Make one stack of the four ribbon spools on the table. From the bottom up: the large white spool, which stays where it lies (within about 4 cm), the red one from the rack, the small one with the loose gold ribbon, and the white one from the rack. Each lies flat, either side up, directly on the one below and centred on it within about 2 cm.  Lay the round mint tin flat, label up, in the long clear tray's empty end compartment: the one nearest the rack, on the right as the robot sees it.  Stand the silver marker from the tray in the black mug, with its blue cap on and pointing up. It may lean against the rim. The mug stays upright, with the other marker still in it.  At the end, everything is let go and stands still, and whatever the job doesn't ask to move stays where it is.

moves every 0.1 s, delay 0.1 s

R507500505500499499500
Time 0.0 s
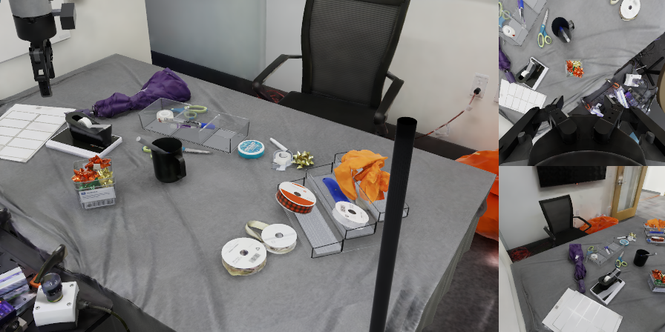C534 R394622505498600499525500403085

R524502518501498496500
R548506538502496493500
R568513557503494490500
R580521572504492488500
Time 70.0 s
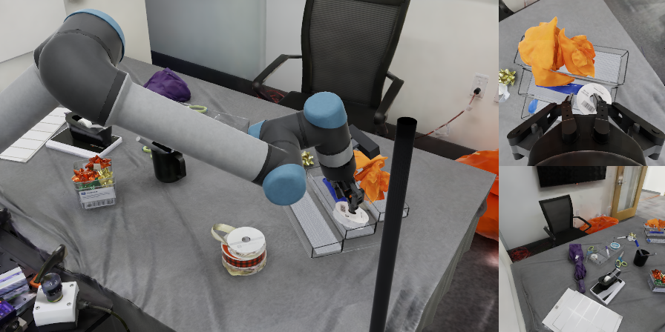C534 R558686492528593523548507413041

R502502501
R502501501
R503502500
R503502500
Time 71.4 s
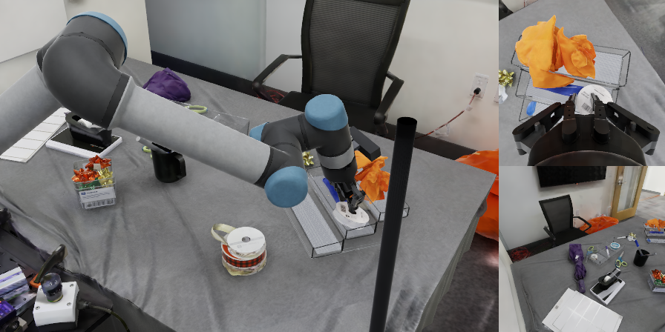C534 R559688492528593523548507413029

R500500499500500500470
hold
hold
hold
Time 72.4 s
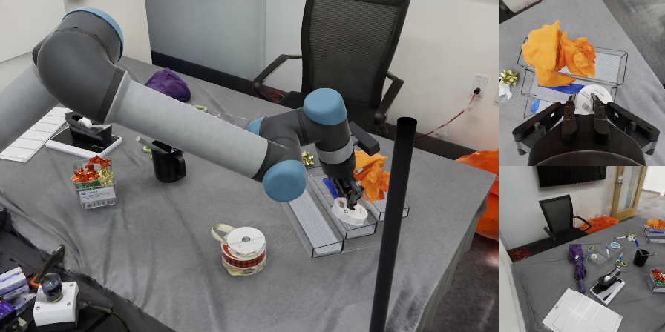C534 R557683492528593523548507413029

R490463495
R494474496
R498485498
R501494498
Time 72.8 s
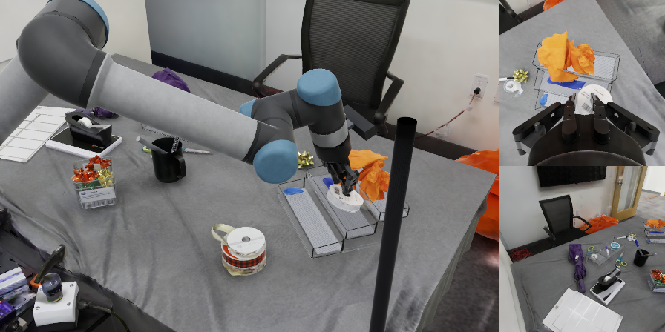C534 R554674491528593523548507413029

R501495499
R501496499
R500498500
hold
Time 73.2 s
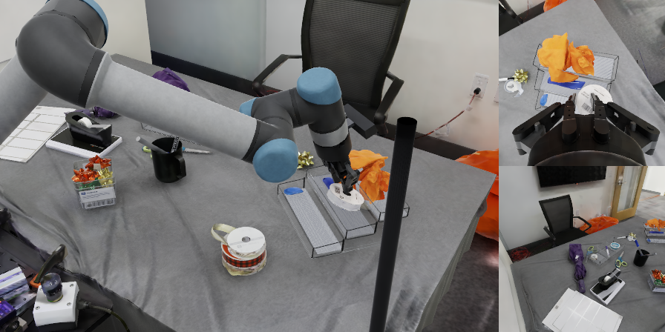C534 R554673491528593523548507413029

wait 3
R499500498
R495503495500501499490
R488507490501501497490
R480511485502501495490
R472513480503500493490
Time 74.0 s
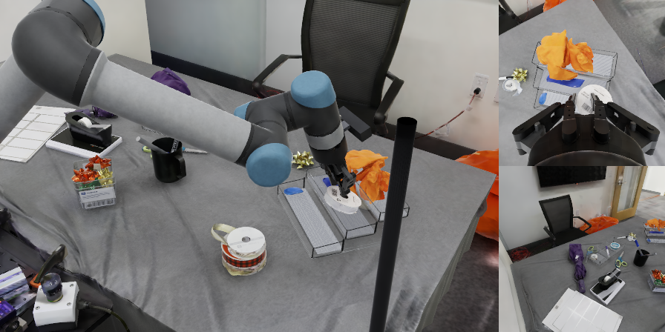C534 R552674489529593523548506412029

R463514477503500492490
R455514476504500492490
R447513477504501491490
R441511479503501491490
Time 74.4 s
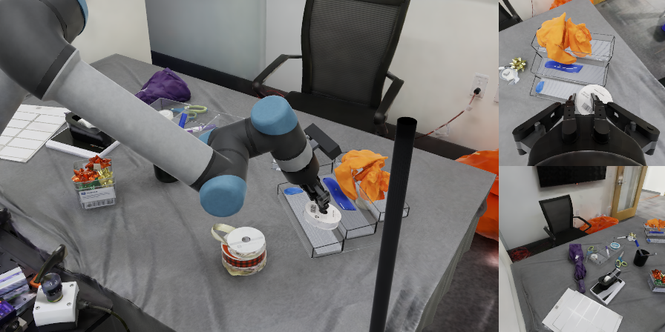C534 R538679481539588527548506413029

R436508482502501490490
R435504485502500491490
R436502489502500491490
R441500492502500492490
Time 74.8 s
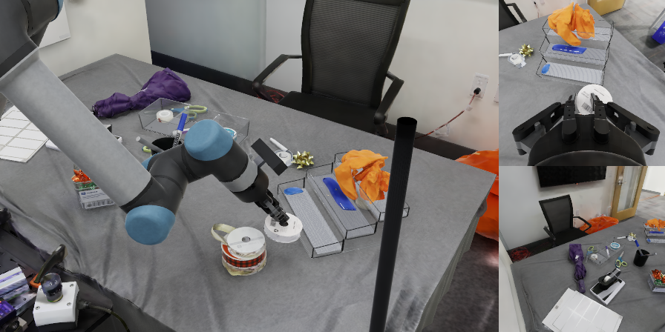C534 R515682474549582530548503412029

R448499495501500493490
R460498497501500495490
R475499499
R489500499
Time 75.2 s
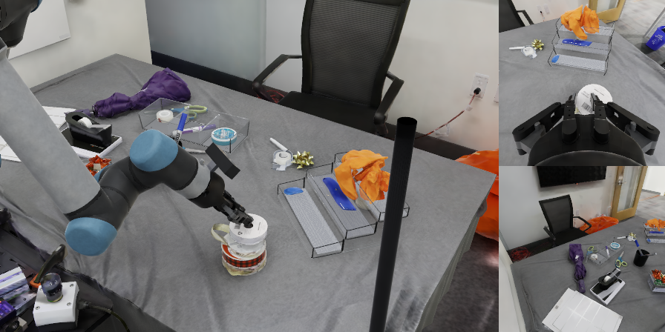C534 R499682473556577531548500412029

R497500499
hold
hold
hold
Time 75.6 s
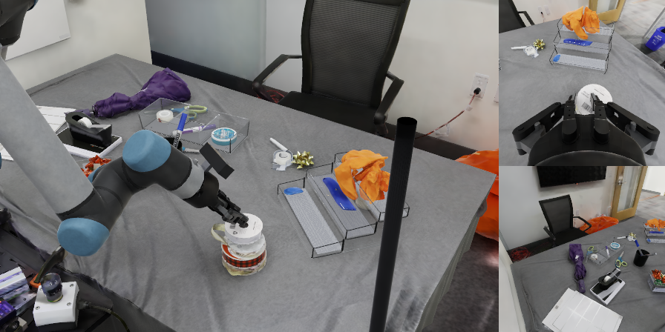C534 R496681472556577531548500412029

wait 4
R500503500
R500504500
R500504500
R500504500
R500504500
R499505501
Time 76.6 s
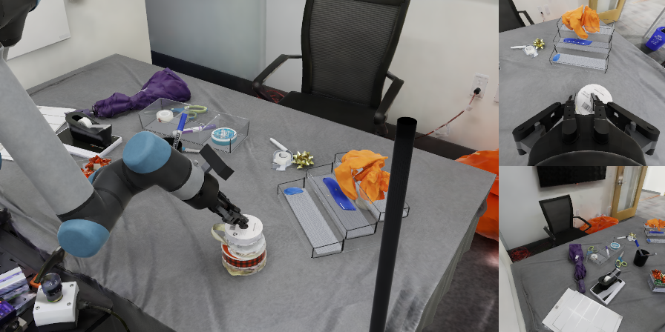C534 R496682472556577531548500412029

R499505501
R499505500
R500505500
R500505500
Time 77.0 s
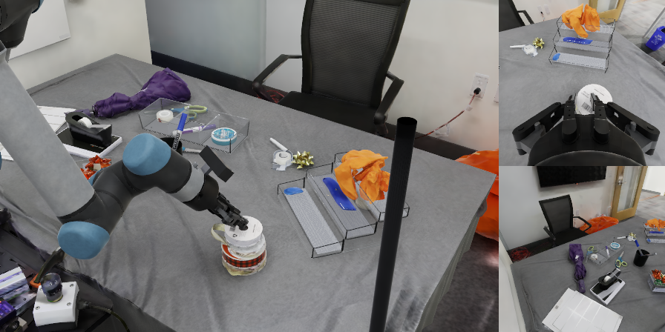C534 R496683472556577531548500412029

R500505501
R500504501
R500503501
R500503501
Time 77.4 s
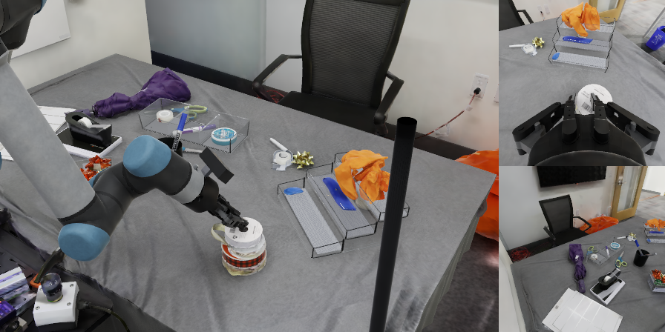C534 R496684472556577531548500412029

R500502501
R500502501
hold
R500501501500500500514
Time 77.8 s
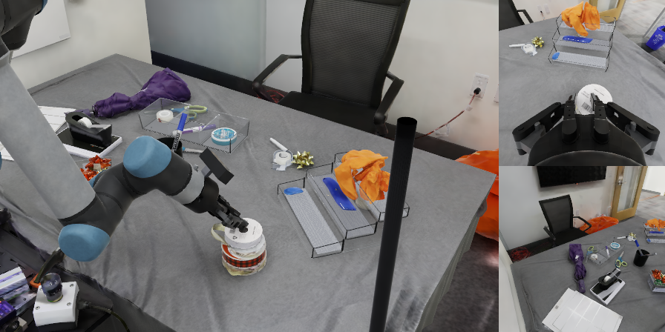C534 R496684472556577531548500412029

R500500500500500500512
R500500500500500500512
R500500500500500500508
hold
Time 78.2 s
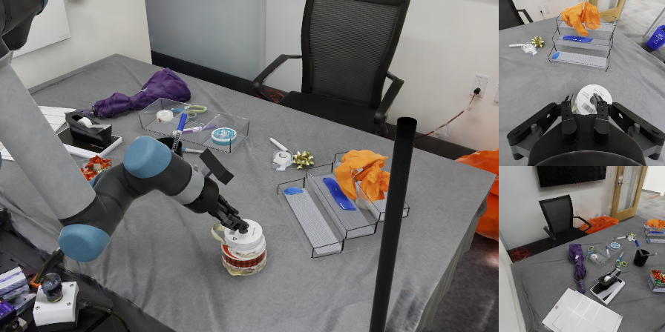C534 R496685472556577531548500412042

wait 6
R500477500
R500455500
R501458500
R501481500
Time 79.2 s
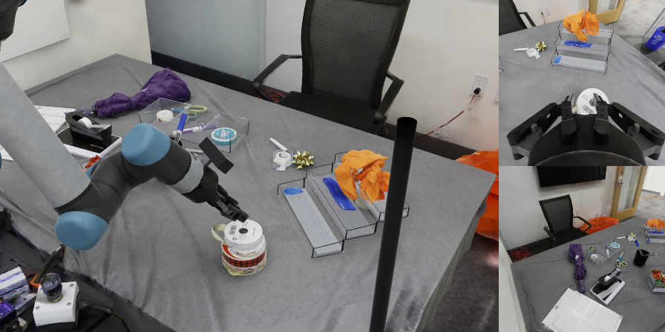C534 R496676472556577531548500412042

hold
hold
hold
R500476500500500500540
R500452500500500500540
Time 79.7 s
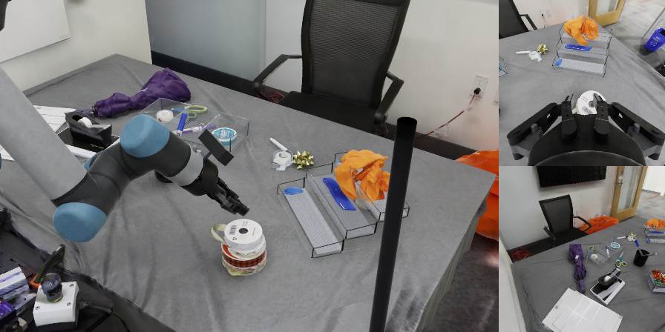C534 R496673472556577531548500412042

R500433500500500499540
R500433500500500499530
R500433500500500499518
R500432500500500500505
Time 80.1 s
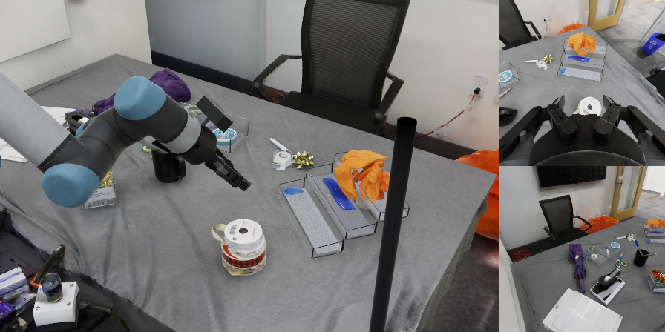C534 R496652472556577531548500412082

R500456500
R500480500
hold
hold
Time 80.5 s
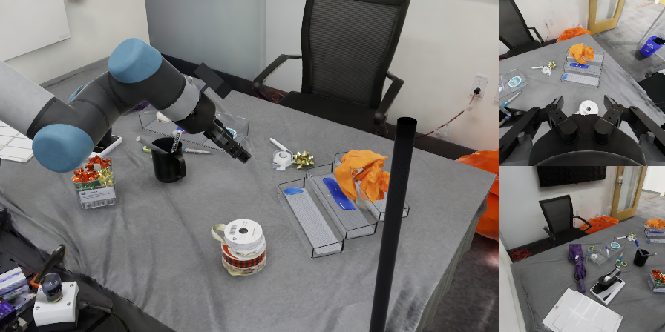C534 R496638472556577531548500412084

hold
hold
hold
hold
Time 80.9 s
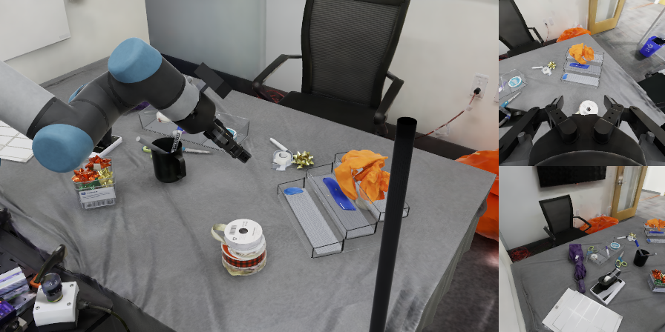C534 R496638472556577531548500412084

hold
hold
hold
hold
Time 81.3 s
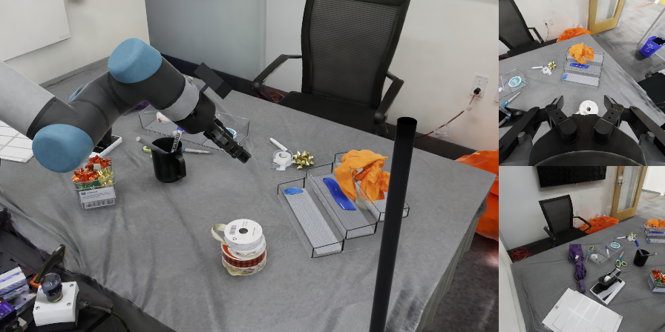C534 R496638472556577531548500412084

hold
hold
hold
hold
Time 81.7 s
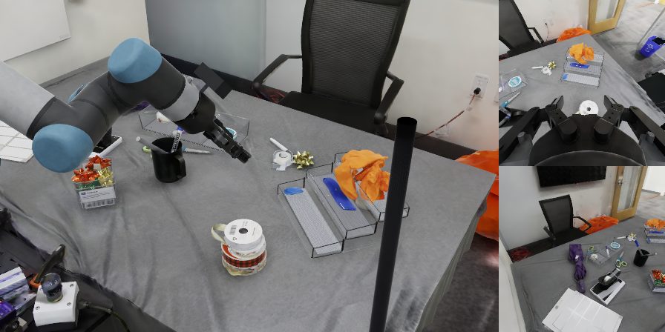C534 R496638472556577531548500412084

done
